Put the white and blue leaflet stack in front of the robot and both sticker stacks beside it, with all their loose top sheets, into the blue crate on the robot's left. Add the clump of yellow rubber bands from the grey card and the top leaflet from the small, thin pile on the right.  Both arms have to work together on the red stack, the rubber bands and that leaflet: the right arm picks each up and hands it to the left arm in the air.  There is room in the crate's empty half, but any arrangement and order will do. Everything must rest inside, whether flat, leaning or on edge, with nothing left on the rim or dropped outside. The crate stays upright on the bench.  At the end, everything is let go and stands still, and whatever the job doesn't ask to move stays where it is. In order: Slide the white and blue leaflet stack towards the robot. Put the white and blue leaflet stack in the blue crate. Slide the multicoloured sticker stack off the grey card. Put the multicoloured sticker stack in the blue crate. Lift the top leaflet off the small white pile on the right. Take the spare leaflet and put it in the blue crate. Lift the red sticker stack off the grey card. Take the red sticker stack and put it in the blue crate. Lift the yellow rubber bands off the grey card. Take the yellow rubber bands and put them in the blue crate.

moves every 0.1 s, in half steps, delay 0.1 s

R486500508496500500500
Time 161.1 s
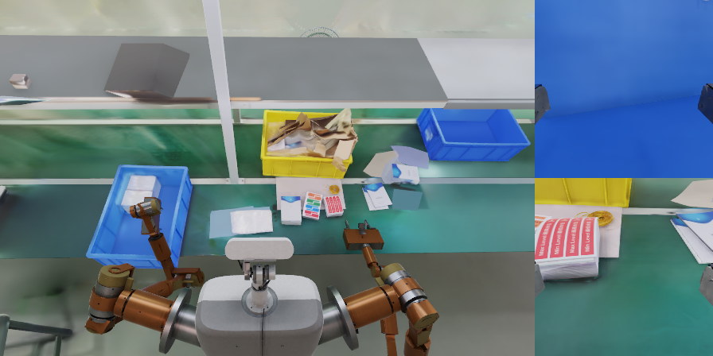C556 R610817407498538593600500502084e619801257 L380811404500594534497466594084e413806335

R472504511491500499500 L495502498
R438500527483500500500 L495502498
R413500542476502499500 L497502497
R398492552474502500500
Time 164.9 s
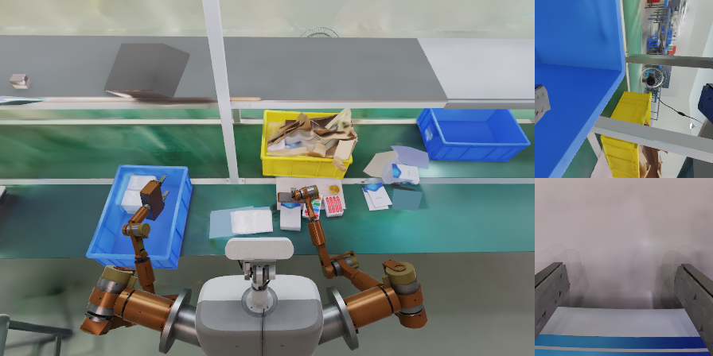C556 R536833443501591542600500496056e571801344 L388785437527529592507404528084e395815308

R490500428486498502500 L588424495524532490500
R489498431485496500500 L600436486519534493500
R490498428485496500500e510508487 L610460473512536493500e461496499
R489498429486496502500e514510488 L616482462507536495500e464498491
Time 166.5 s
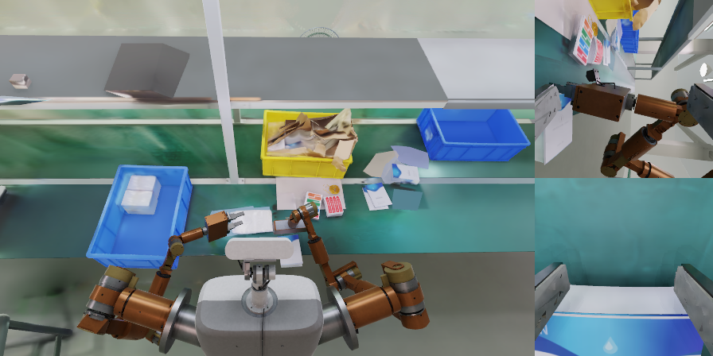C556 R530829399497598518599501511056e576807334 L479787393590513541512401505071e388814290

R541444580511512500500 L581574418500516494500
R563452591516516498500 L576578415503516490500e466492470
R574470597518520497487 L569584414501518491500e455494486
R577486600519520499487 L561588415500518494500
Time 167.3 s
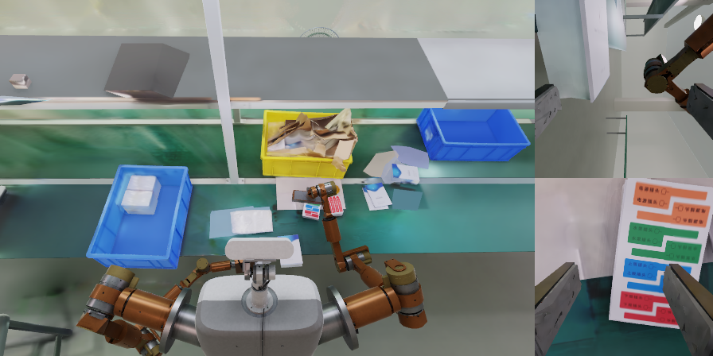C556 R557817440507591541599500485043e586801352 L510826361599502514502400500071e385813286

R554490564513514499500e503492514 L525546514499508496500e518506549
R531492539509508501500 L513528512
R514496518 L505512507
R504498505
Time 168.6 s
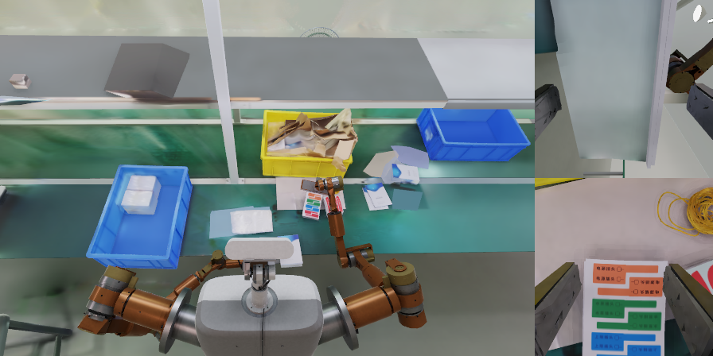C556 R565815449510588546597501477043e588800354 L525833367599500511500400501071e395814299

L526498505500500500460
L510500503500500500460e497500519
L503498501500500500460e491500515
L500498500502500499460
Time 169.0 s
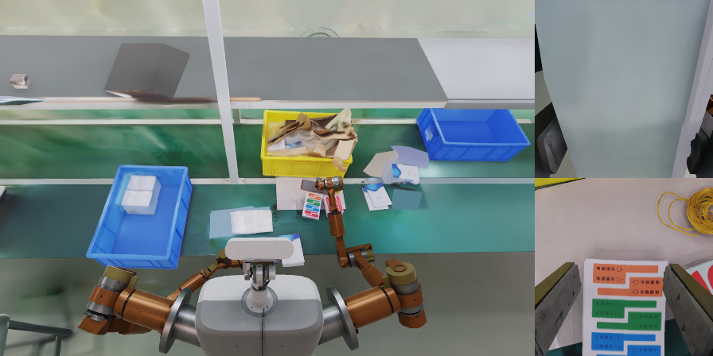C556 R565815449510588546597501477043e588800354 L528834367599501511501400500040e398813302

L500498500500500500460
hold
hold
hold
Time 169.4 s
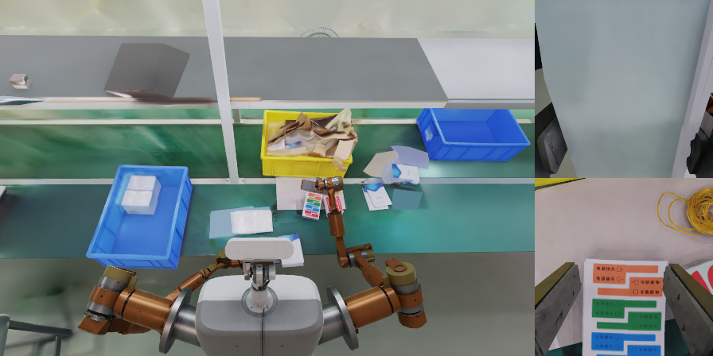C556 R565815449510588546597501477043e588800355 L528833367599501511501400501040e395813302

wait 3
R504522516 L492490490500502500490
R511542532499502498500 L484480481501504502490
R516560545497504499500 L463454461500506504490
R519574557498506501500 L446426446500508506490
R514566540 L433414447501508508490e388488515
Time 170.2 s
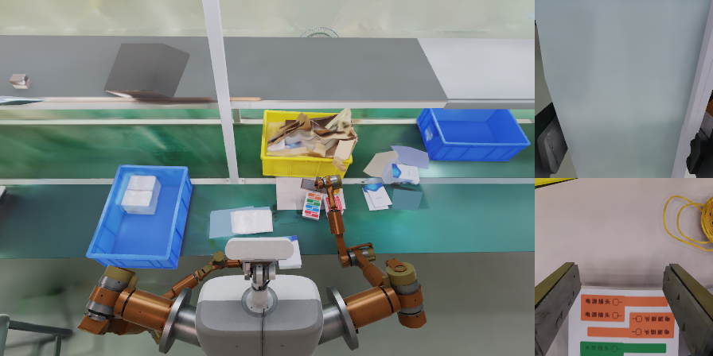C556 R568827459512588545597500474043e589799355 L522823360600503506503400502040e385813302

R507556523 L430398450501510508490e398484515
R500534500e490508485 L423400469502510510490
R496514484e487510479 L417398486504508509490
R490506470 L409404509504508509490
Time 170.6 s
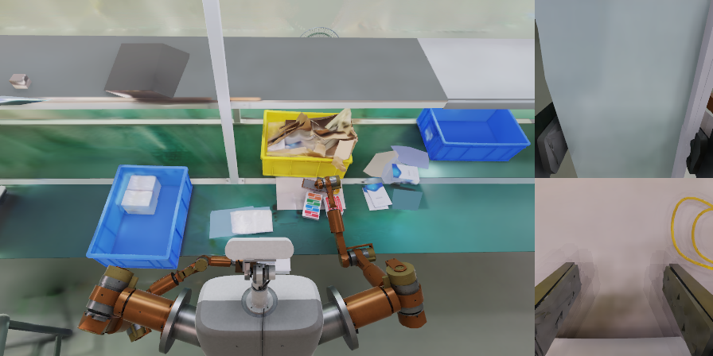C556 R570834462513588546596500473043e589799355 L508803352600509499509400502040e367810305

R488502460 L401418532502508510490e439478542
R483500447492498501500 L395434549502506510490e438472549
R480500435486498503500 L390444559502506510490
R477500432486498503500 L384456566502506510490
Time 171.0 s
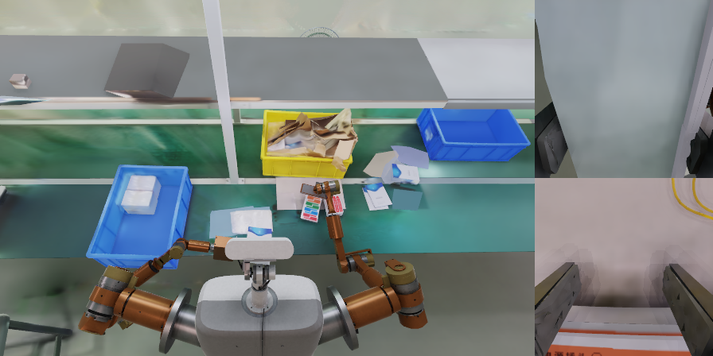C556 R567834451511590542596500474043e588802349 L484786360598517493517402501040e351803315

R477500432486496503500 L382462567504504509490
R477498434486494503500 L379472564502502510490e439460525
R475500432486494503500e481508473 L378474560502502510490e446464515
R474502431484492504500e480508471 L375476553502502510490
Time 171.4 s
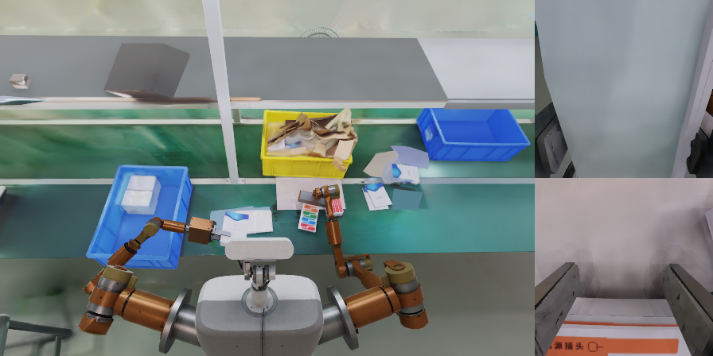C556 R563833438508594534597500476043e586804345 L461780372597523491524403499040e337794322

R474500431484490504500 L371480548503500512490
R477500432486488503500 L365484535501498513490
R479500431486486502500 L363484525501498513490e447462476
R479500431487484501500 L363488512501498513490e456468466
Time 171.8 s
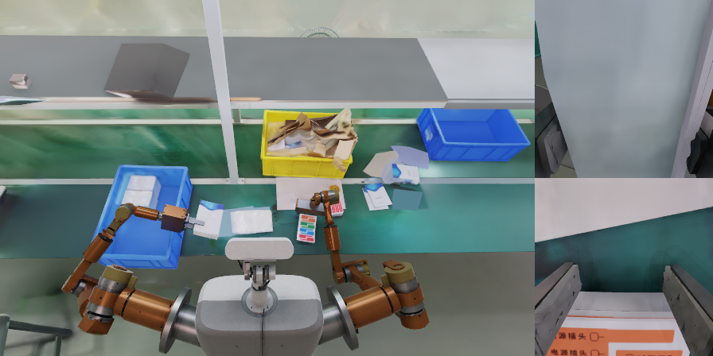C556 R557833422503597523599500485043e583806339 L429775381594533491533406498040e322783320

R479498431490482502500 L362490506501496513490
R480500430494480500500 L361496498502496514490
R482500429497480499500 L360502490502496514490
R485500435498482501500 L364518484500494517490e468472442
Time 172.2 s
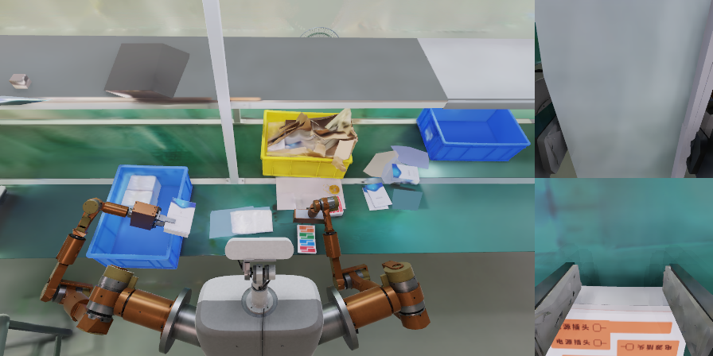C556 R554833410501598519600500498043e583808333 L404774381591541493541409498040e313775313

R488500438498480501500 L365528481499492520490e479482442
R491500456500486500500 L394552483499492520490
R495502472500492500500 L418572484499494520490
R498500486e516504498 L454600486500496522490
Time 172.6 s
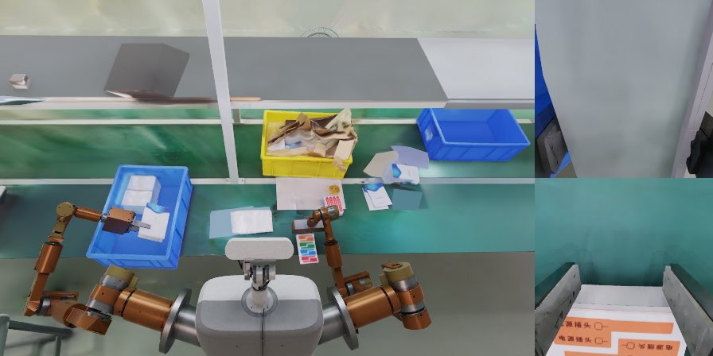C556 R551833399498598519600500509043e585811326 L377785377583555498555417500040e308772300

R500500494e516502507 L483624490501496523490
L509622485499496520490e540552471
L523614482499498518490e548558474
L527590481501500513490
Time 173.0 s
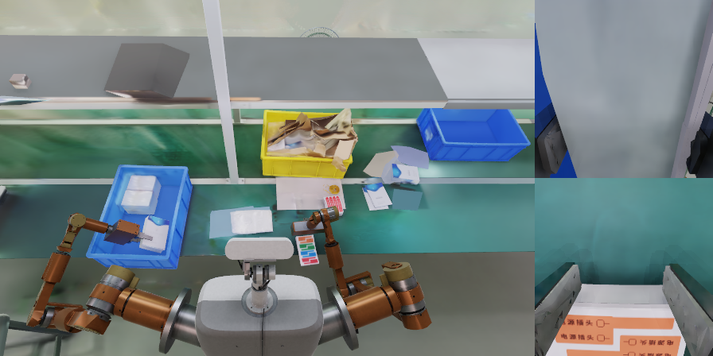C556 R550832398498598519599500511043e587811326 L377810374574568499568426501040e313777293

L523570478499500509490
L515544483
L508526488500500504490
L504512494
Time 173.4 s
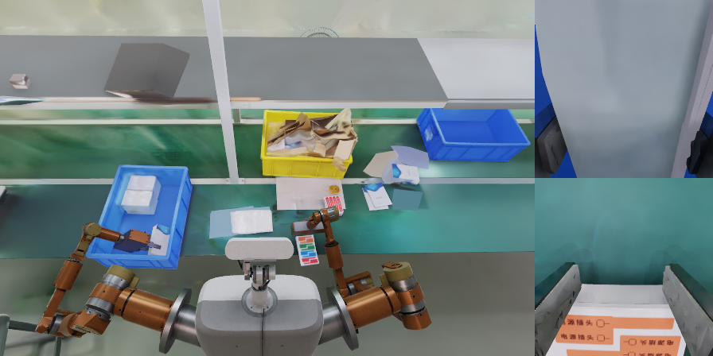C556 R550832398498598519599500511043e587811326 L381820371571571499571429501040e317781290

hold
hold
hold
R499492509 L500500500502500499540
